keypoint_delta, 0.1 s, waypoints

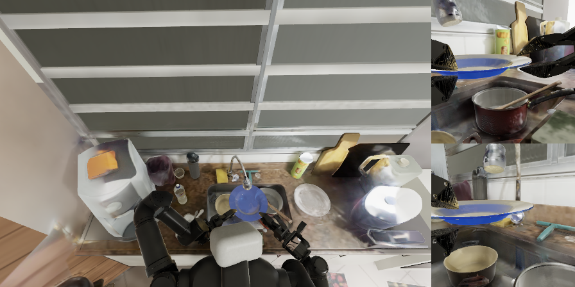R 242 1132 389, -63 22 75, 14 98 -17, 24. L 96 1134 413, 81 23 54, -19 97 -13, 5. Camera 1378, -1 77 63, 100 2 0

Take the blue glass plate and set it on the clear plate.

R497501503501507498500498500 L500499499499496502498505501
